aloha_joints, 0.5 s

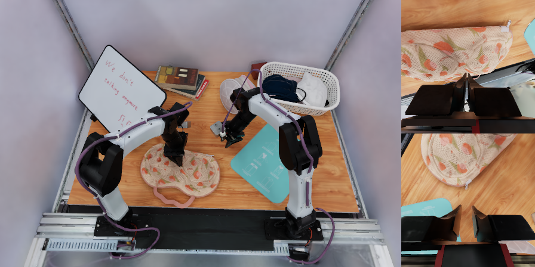R joints 25 119 95 -71 -42 -104, 314 -65 75, -34 57 -75, 81 58 8, 28. L joints -32 99 71 -57 12 -23, 224 107 77, -5 -23 -97, -16 -96 24, 0. Camera -172 12 955, 51 2 -86, 2 -100 -1
[-0.560, 1.723, 1.247, -1.003, 0.216, -0.394, 0.00, 0.432, 2.073, 1.652, -1.236, -0.727, -1.821, 0.33]

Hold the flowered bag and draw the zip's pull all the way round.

[-0.547, 1.743, 1.218, -0.970, 0.193, -0.455, 0.00, 0.480, 2.177, 1.708, -1.287, -0.751, -1.970, 0.33]
